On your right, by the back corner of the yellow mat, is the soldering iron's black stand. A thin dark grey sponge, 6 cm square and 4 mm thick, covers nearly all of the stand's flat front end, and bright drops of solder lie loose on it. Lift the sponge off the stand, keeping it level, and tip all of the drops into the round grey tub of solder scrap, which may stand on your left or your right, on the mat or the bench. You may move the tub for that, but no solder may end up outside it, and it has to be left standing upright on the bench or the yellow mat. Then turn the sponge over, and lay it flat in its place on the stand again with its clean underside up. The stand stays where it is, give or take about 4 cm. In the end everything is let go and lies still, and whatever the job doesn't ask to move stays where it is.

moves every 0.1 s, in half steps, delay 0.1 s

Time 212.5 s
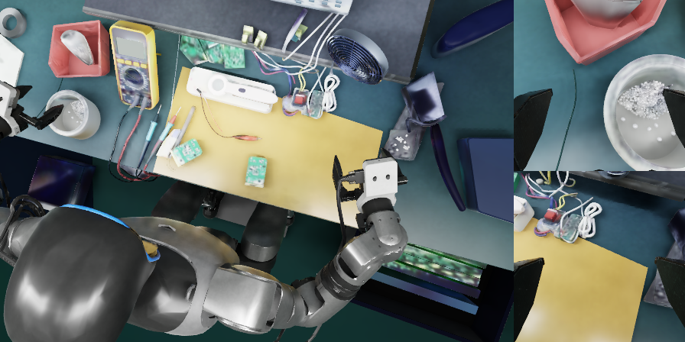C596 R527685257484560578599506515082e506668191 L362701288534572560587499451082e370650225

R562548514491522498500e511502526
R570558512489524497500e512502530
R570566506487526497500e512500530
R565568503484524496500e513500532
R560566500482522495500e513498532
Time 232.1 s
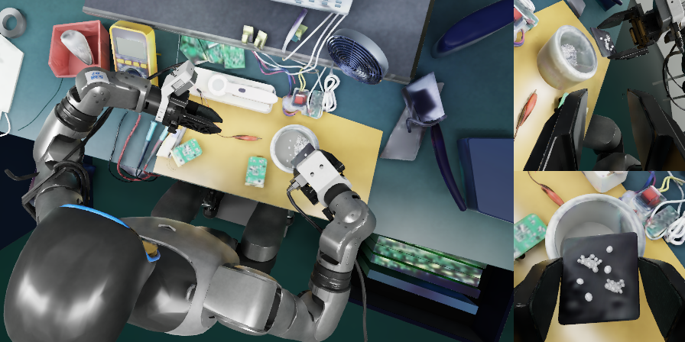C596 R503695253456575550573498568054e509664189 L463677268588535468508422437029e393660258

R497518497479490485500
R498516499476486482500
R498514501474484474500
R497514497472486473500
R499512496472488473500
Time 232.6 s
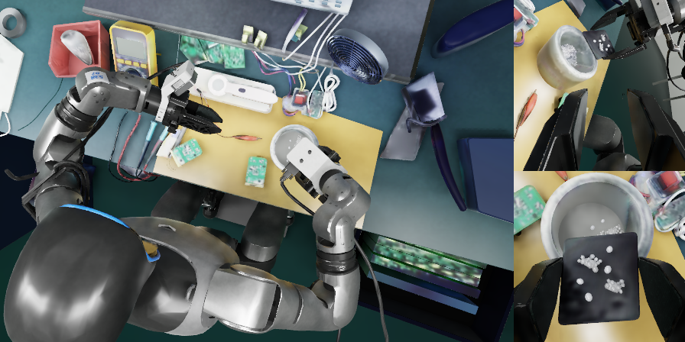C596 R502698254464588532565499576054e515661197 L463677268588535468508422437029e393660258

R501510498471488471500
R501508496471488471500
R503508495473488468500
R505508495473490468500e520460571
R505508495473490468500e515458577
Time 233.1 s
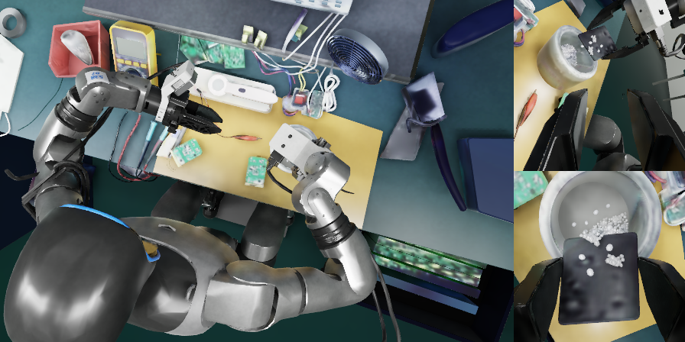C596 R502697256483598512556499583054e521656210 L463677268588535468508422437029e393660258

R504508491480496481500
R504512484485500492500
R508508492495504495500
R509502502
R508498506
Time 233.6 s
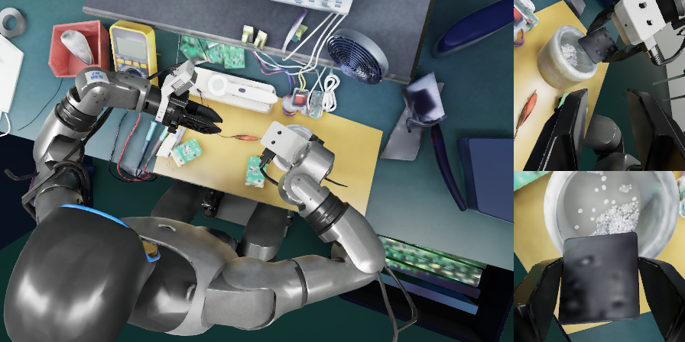C596 R501699253490600502554503584054e522652217 L463677268588535468508422437029e393660258

R506498507
R505498505
R505498503
R503498503
R503498503
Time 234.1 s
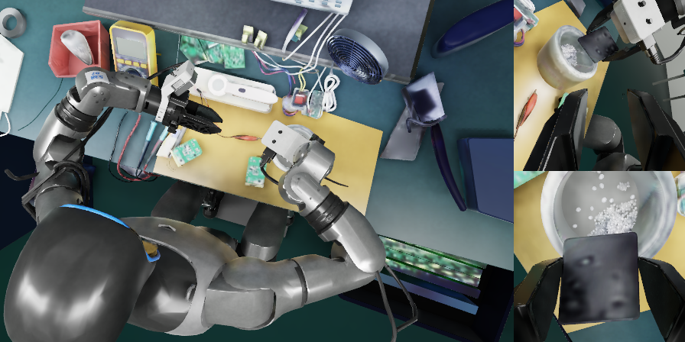C596 R502698254491600503555503584054e522651218 L463677268588535468508422437029e393660258

hold
hold
hold
R500492500507496504500 L504502499
R498482501515494510500 L508502498
R493468506530488517500 L513504496
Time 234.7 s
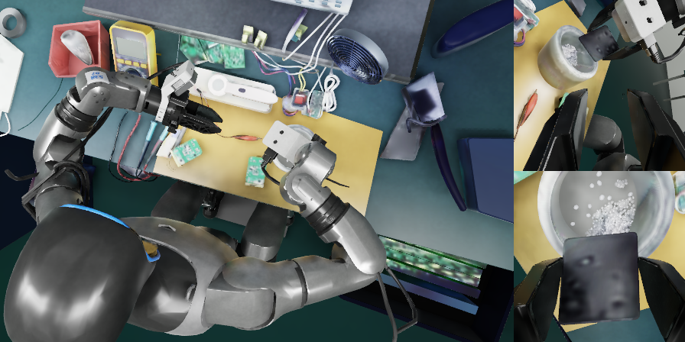C596 R503698253490599505554501584054e522652214 L463678268588536469509423437029e393660258

R487456512537486523500 L517504493
R488448518544484525500 L519506493
R489444522546484525500 L519508493
R485448521548484524500 L518508491
R479452520548484524500 L517508493
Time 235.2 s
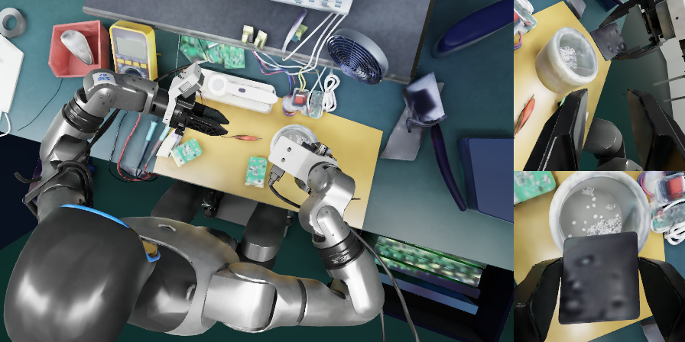C596 R502691254472591530548486587054e521654199 L467679267588535469509423437029e395662258

R474460520546484523500 L518508491
R472466518545484521500 L518508491
R469476515542484524500 L518508491
R466482513542484524500 L518508491
R462488514542484524500 L518508491
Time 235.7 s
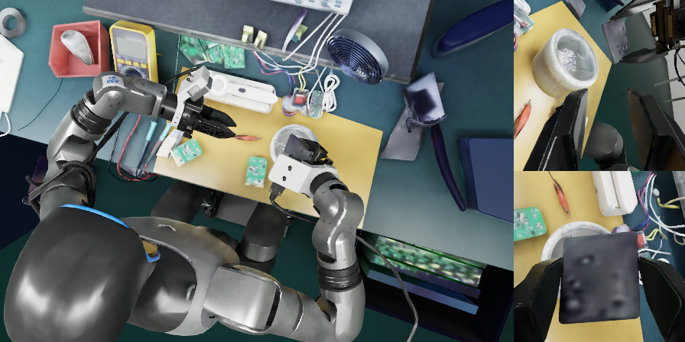C596 R496686258454571553543466584054e514659189 L470680266588535469509423437029e398663258

R458492512540484524500 L518508491
R457494510537484523500 L519508493
R458496505531486523500 L517508493
R465496501526488518500 L513506494
R475498499516492512500 L509504495
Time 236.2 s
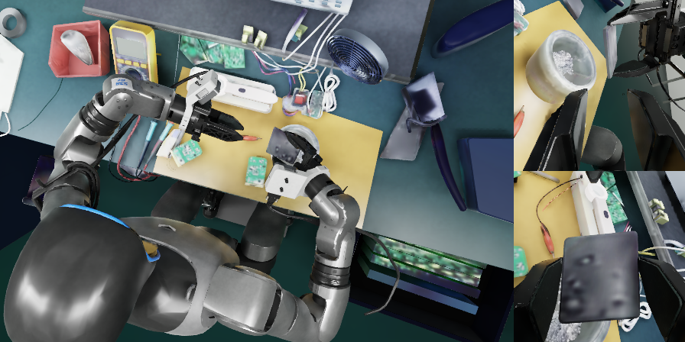C596 R490685261441550563541452577054e508664187 L473681265588535468508422438029e400665257

R479498498513494511500 L507504496
R479498500511494511500 L509504495
R477496500514494513500 L511504495
R477496500514494513500 L509506495
R477496500514494513500 L509506495
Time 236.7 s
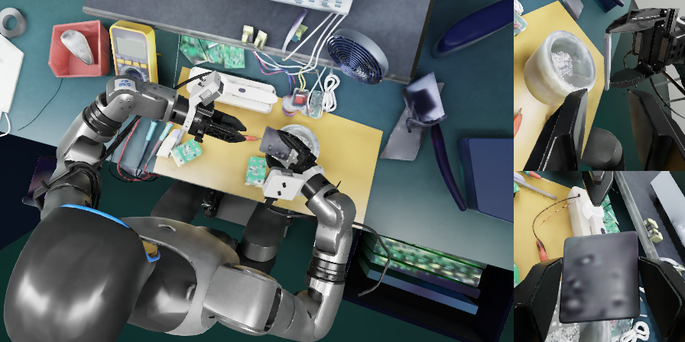C596 R486685261436540565541446573054e505666187 L474681264588535468508422438029e400665257

R479496500511494511500 L509504495
R485496498507496509500 L507504496
R489496497504498507500 L503504497
R491496496502498506500 L503502497
R491496496 L503502497
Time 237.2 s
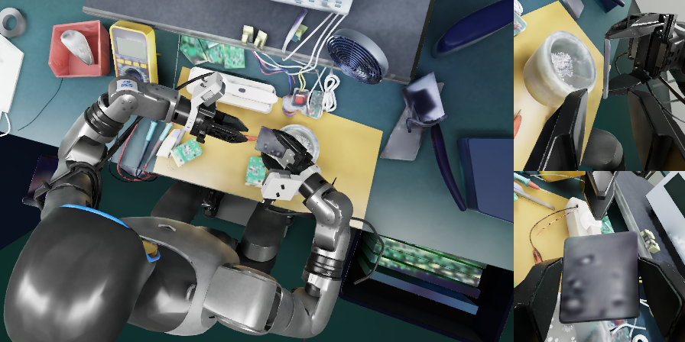C596 R484685262433534566541443571054e504667188 L475682264588535469509422438029e401665257

R491496496 L503502497
R493494496 L503502497
R495494497
R496496499
hold
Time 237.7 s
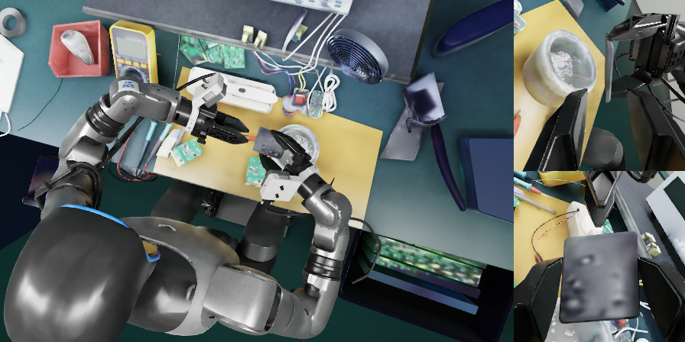C596 R484685261432533566542444571054e504667188 L475682264588535468509422438029e402666257

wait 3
L513502494
L522506490502498501500
L526506489
L515504494
L512504492
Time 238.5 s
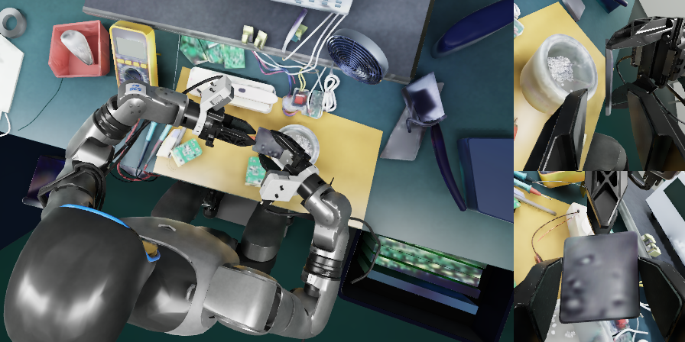C596 R483685261432532565542444571054e504667188 L479683263588537470510424436029e404667257

L512504492
L512506492
L511508495
L510510497
L512510497
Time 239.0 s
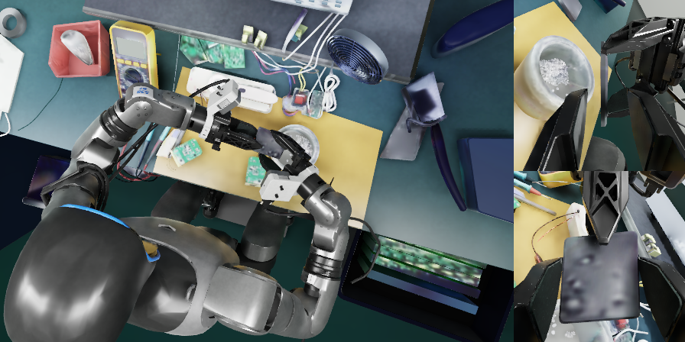C596 R483685261432532565542444571054e504667188 L482683261588536469509424436029e406668257

L510508497
L504506499
hold
hold
hold
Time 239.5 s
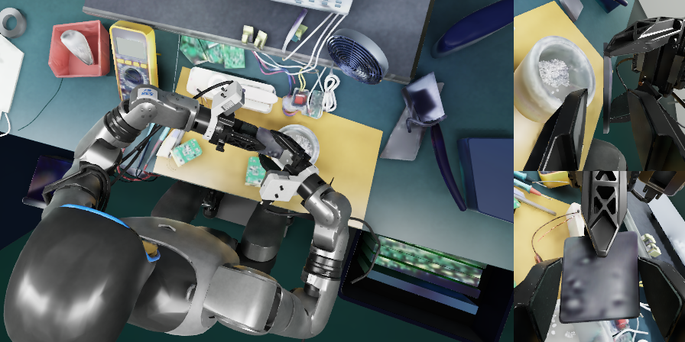C596 R483685261432532565542444571054e504667188 L483684261588536470509424436029e407668257

L500502500499500502494
L500502500499500502494
L500500500498500501488
L501498498498500499488
L501498498498500499489
L499498498499500498492
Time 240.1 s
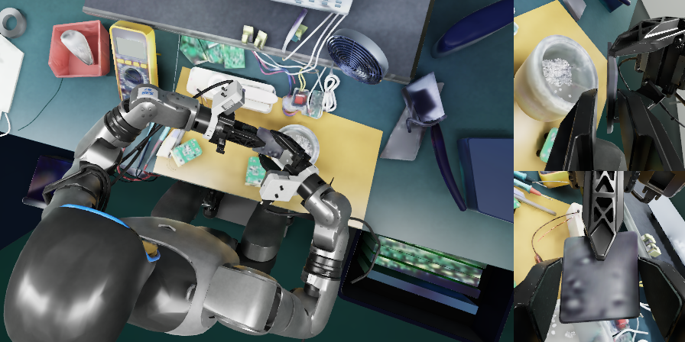C596 R483685261432532565542444571054e504667188 L483685261588537470510424436010e407668257

L499500498500500500494
L499500498500500500495
L500500500500500500495
hold
hold
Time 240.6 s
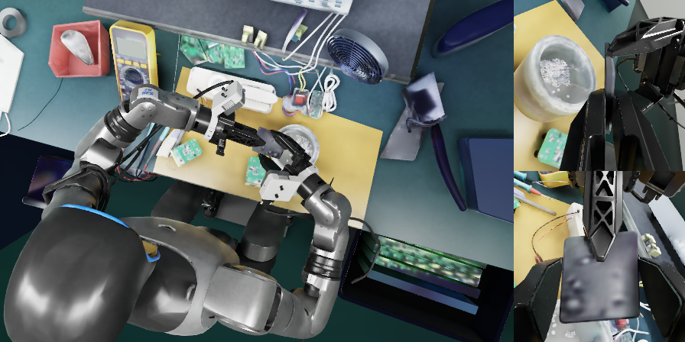C596 R483685261432532565542444571054e504667188 L483685261588537470510423437004e407668257

L500500500500500500504
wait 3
R500500500500500500529
R500500500500500500529
R500500500500500500518
hold
hold
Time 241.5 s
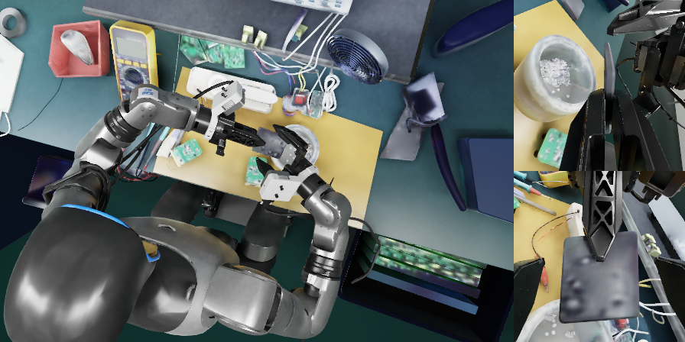C596 R483685261432532565542444571081e504667188 L483685261588537470510423437004e406668257

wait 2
L500500500540516487500
L500500500580532474500
L500504500611542465500
L502502499616546462500
L501498498618548461500
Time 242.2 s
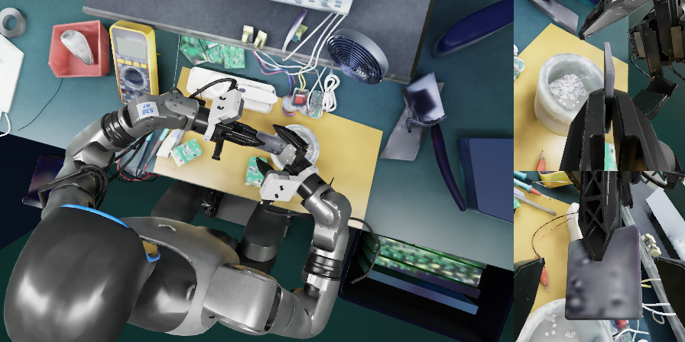C596 R483685261432532565542444571081e504667188 L483685261589535470482465408004e403667257

L501500498618548461500
L499502496618548461500
L499506498618548463500
L496508499618548463500
L496508499618548463500
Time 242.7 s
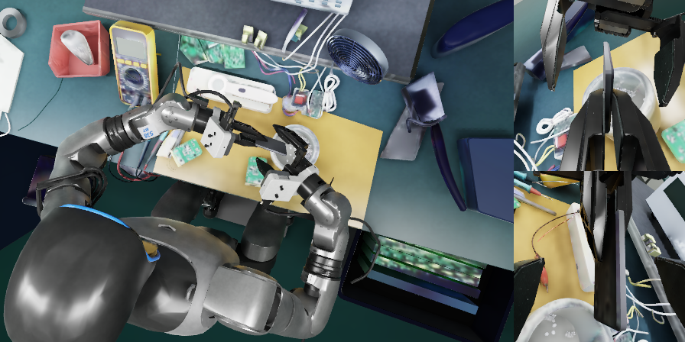C596 R483685261432532565542444571081e504667188 L483685262589535470454554429004e402666257

L498504499618548463500
L496506495617548464500
L495506497615548464500
L494508502615546464500
L495508504615546466500
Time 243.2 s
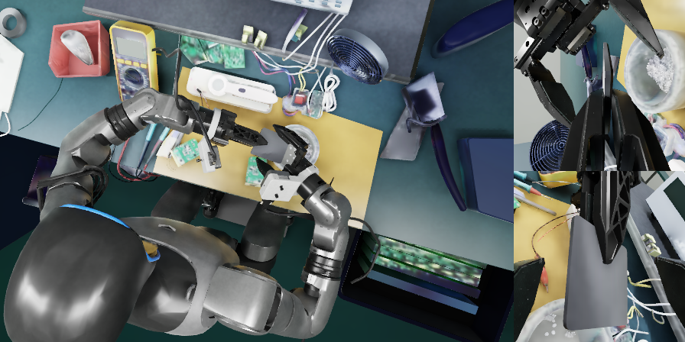C596 R483685261432532565542444571081e504667188 L484684262589535469468594515004e404665259

L495508505617544466500
L497502505577530477500
L498502509539512489500
L498500507510502499500
L499500504
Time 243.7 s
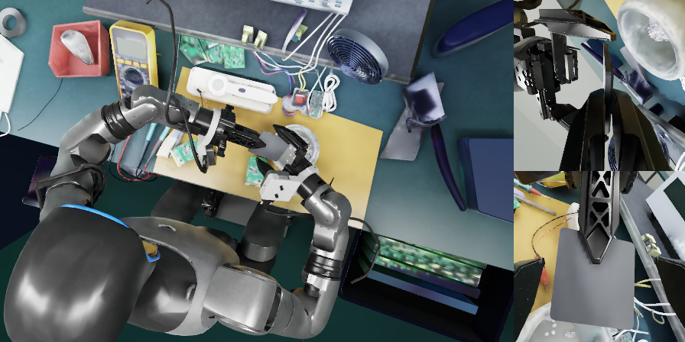C596 R483685261432532565542444571081e504667188 L484685262588537469490578562004e404664260

L499500504
L499500504
L499500504
hold
hold
hold
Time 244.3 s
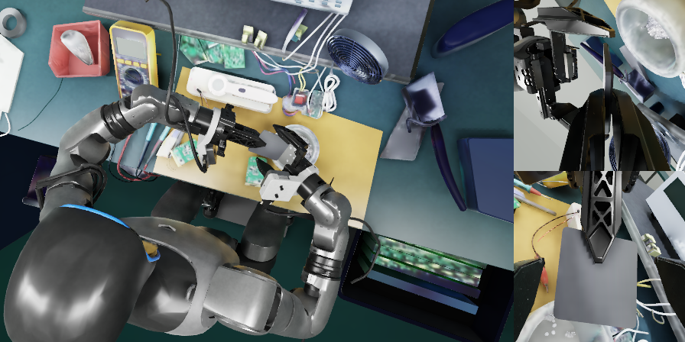C596 R483685261432532565542444571081e504667188 L484685262588537469490577563004e404663260

hold
R499502498498504509494
R496504495498508515494
R496504495497506513488
R499504496498502507488
R500502500499500502488
R500502500498500501488
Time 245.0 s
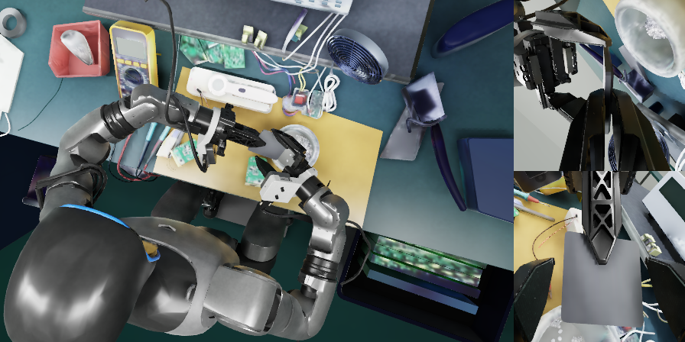C596 R483685261432528567548447570063e502668187 L483685262588537469489577563004e404663260

R499502498498500501488
R499502498498500501488
R499502498500500500488
R499502498500500500494
R499502498500500500494 L500500500502500499526
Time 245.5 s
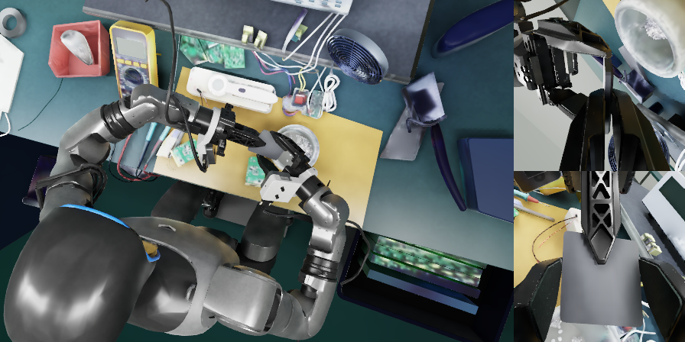C596 R483685261432528567548448570054e502668187 L483685262587537469489577563004e404663260

R499502498500500500494 L500500500502500499526
R500502500500500500504 L499498498499500498516
hold
hold
hold
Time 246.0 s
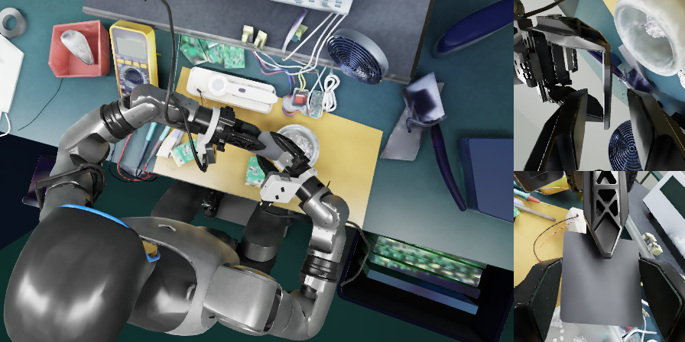C596 R483685261432528567548448571054e502668187 L483685262588537470490576564029e403663260

hold
R521508494494508502500 L488496503
R542516488491516505500 L477490508
R567520488487522506500 L462484513
R581520492487526506500 L456476512
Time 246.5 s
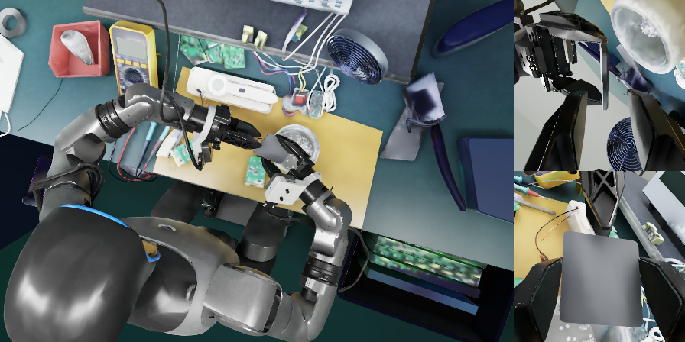C596 R488688259436530570554452570054e502667185 L480684264588538470489576564029e401662260

R562512498491520505500 L469480508
R556510499488524508500 L469480507
R558510499484530509500 L460478511
R577516500479538508500 L447474517
R585516501479540508500 L448472516
